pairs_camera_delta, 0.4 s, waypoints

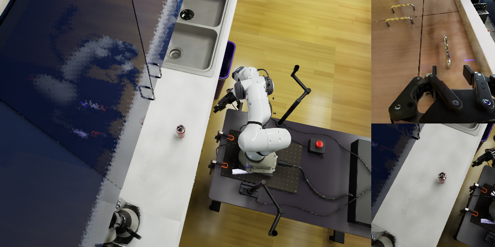R 207 -96 2010, -77 60 -20, -7 -39 -92, 54. Camera 1711, 0 -37 -93

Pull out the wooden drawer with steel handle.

position x=-37 y=+29 z=-13 rotation rx=+1.3 ry=-3.5 rz=+1.5 grip=-23
